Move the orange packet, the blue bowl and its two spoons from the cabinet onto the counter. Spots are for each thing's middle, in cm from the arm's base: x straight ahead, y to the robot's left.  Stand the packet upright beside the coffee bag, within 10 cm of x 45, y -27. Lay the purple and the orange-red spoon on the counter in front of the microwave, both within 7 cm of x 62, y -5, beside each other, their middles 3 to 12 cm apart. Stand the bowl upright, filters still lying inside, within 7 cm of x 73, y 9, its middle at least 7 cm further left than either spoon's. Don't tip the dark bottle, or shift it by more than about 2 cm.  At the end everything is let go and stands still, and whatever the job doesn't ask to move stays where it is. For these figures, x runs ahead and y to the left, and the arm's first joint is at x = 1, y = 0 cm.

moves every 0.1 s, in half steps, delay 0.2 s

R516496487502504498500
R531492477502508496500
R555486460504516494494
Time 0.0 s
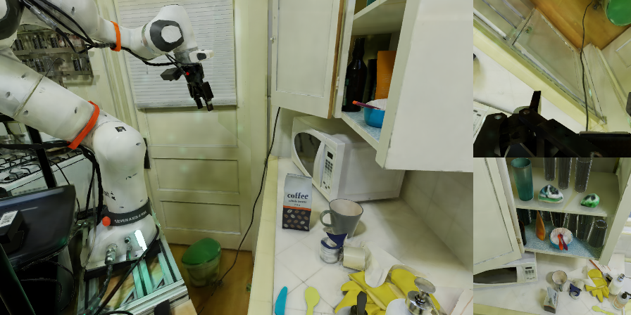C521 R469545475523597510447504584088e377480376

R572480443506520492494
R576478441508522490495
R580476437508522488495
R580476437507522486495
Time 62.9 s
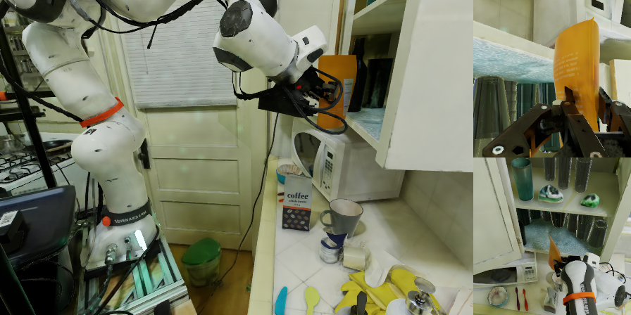C521 R559530409571548552442497581028e403467399

R438532440494486496490
R450524450494488496490
R450530450494490496490
R450534452494490496490
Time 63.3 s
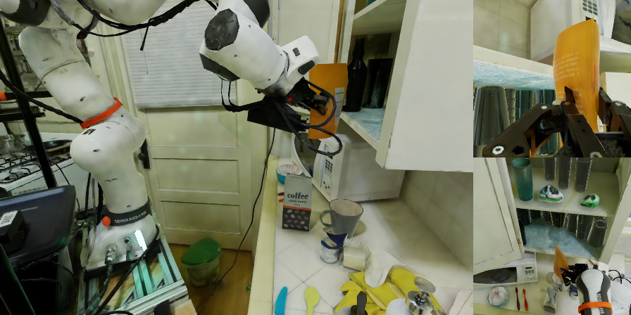C521 R551535401568548555438497579028e399468398

R444544446494488496490
R456534454496490496490
R460542455496490496490
R462550457496490496490
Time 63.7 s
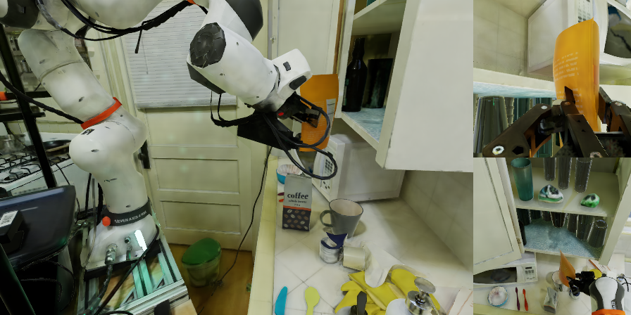C521 R544542395566548558435497576028e398469396

R460564455494490498490
R471554461494492498490
R479564463494494498490
R487572468494494498490
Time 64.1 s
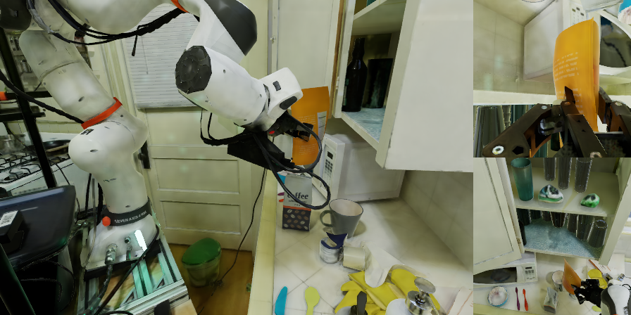C521 R539548391564547560433498574028e398469395

R487586468494494498490
R495570472496496498490
R503572476
R509576482
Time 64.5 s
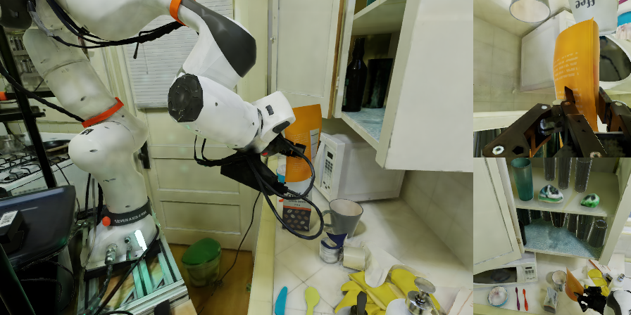C521 R534559388562548561431498572028e401468394

R511586486
R514572488
R514578488
R518580487
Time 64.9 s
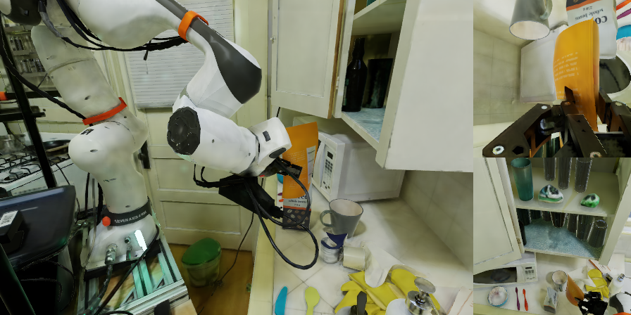C521 R533572386562548562430498572028e410467392

R518590487
R518574487
R518580487
R519584485
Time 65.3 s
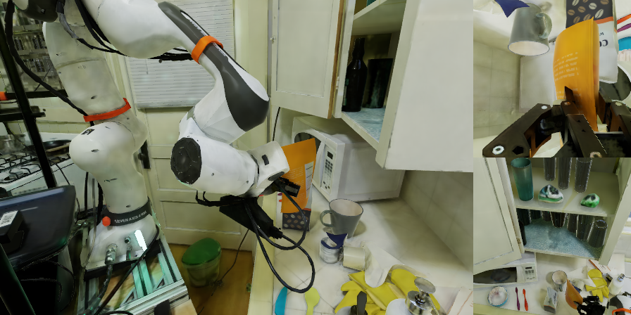C521 R533582387562548562430498572028e419467391

R523592485496498496490
R523578483496498496490
R525584481496498496490
R527584481496500496490
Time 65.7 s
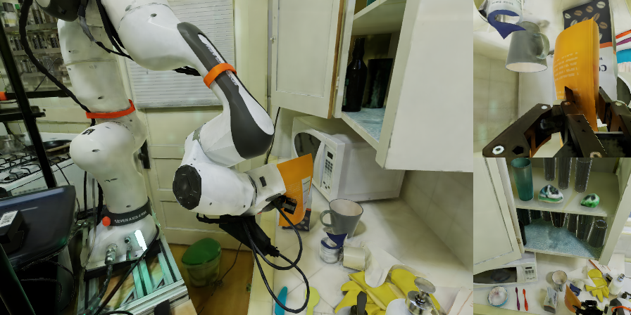C521 R532593387562548562430498572028e430469391

R527584481
R525570481
R523564483
R523554485
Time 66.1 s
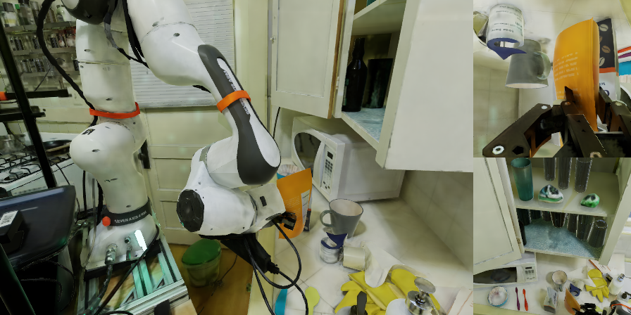C521 R532605387562548562430498572028e443472390

R524548487
R524542487
R522538489
R522534489
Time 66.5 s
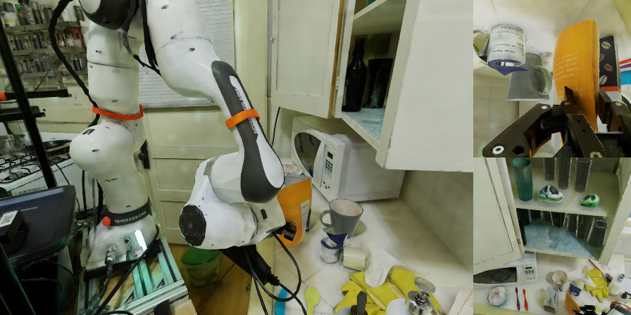C521 R532611386562548562430498572028e450475390

R522532491
R522530491
R522530491
R520528491
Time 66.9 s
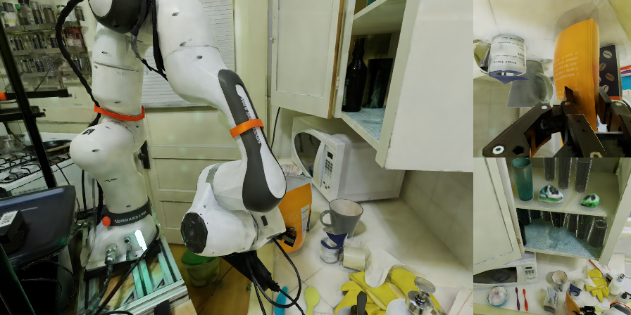C521 R532614386562548562430498572028e454477390

R520522491
R520516491
R520512491
R520510491
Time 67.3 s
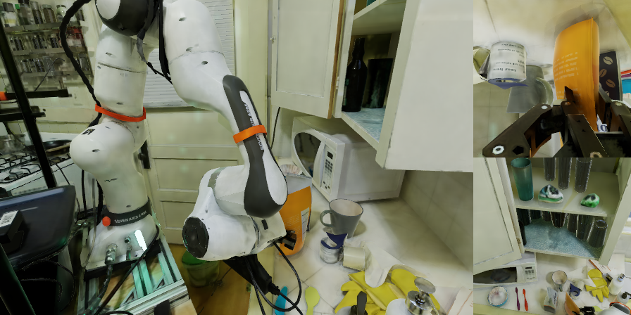C521 R532616386562548562430498571028e456479390

R516508491
R510508494
R504504494498500500540
R500502498500500500540
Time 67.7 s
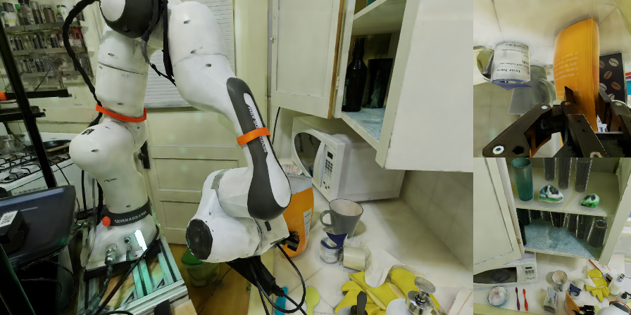C521 R535617385563548561430500571028e458480390

R500498500500500500540
R498500500500500500540
R496500502500500500535
R496500502500500500526
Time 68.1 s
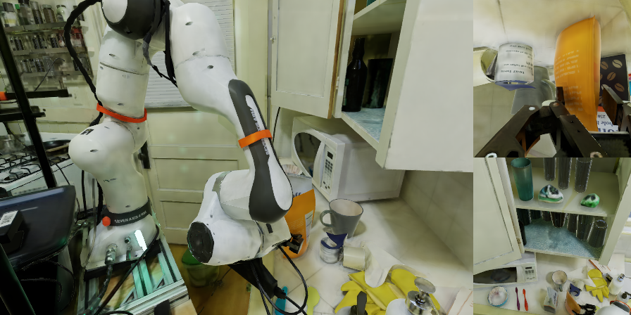C521 R535618385563548561430500571050e459480389

R496500502500500502517
R496500502500500502507
hold
hold
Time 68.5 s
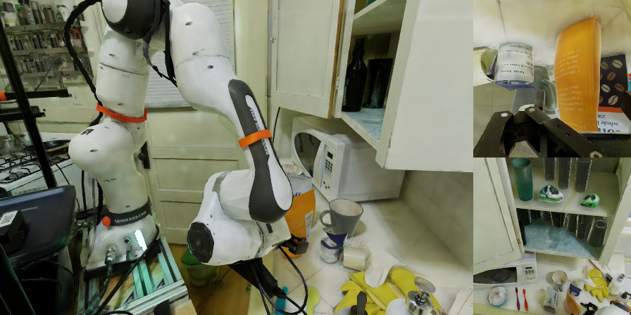C521 R535618385563548561430500571081e459480389

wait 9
R490494490
R477488479
R461480461
R448470446
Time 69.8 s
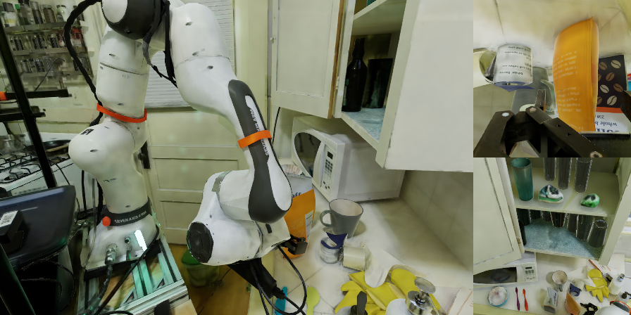C521 R534618385562548562430499571080e458480389

R444454440
R444440442
R448418452
R453402460504500494500
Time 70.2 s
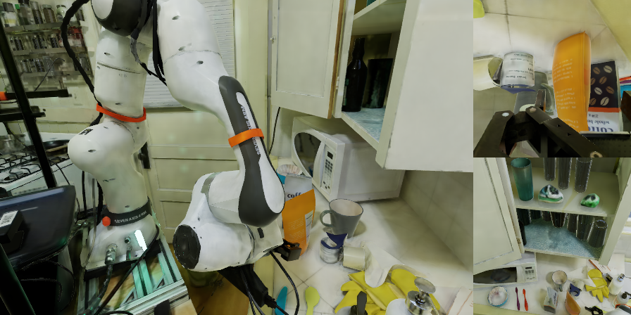C521 R527616377561551561430499571080e454478387

R461404469504500494500
R469412477504500494500
R478438489504502496500
R486464497
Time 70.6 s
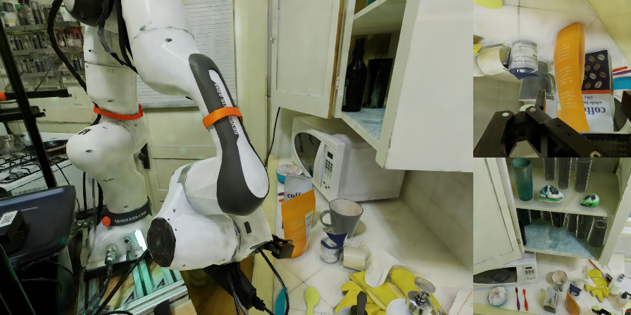C521 R522606371561550561429500571080e444474386

R490482500
R490494500
R492496498
R494496496
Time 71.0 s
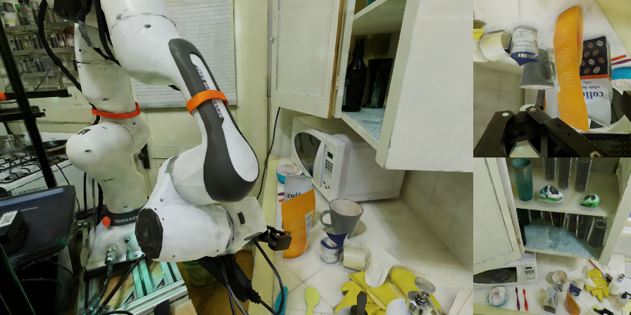C521 R521601371562548562430500571080e438471386

R496494494
R496494494
R498496496
hold
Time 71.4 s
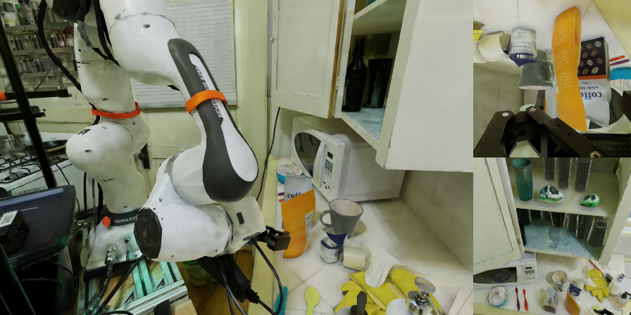C521 R520600370562548562430499571080e437471386

hold
hold
hold
hold
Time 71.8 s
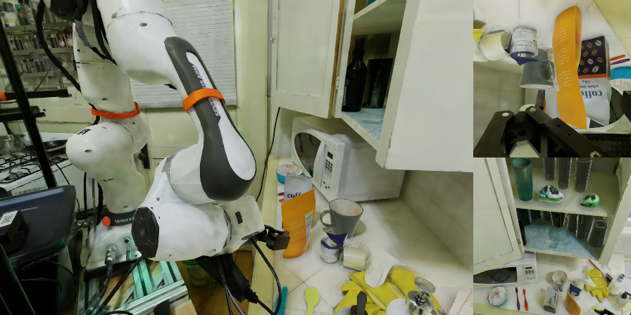C521 R520600370562548561430500571080e436471386

hold
hold
hold
hold
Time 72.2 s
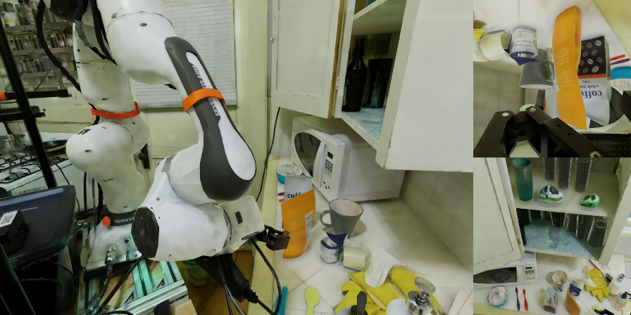C521 R520600370562548561430500571080e436471386

hold
hold
hold
hold
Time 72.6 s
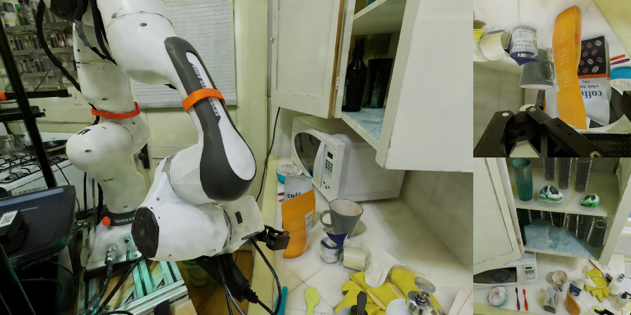C521 R520600370562548561430500571080e436471386

hold
hold
hold
hold
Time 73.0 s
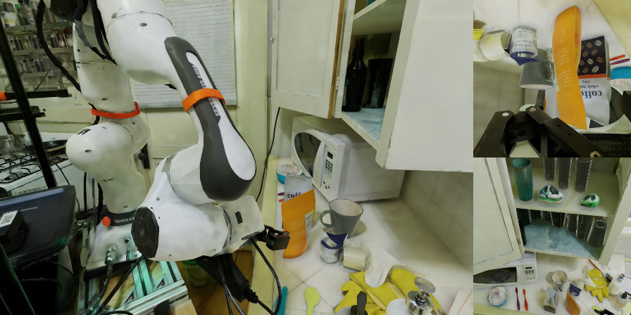C521 R520600370562548561430500571080e436471386

done
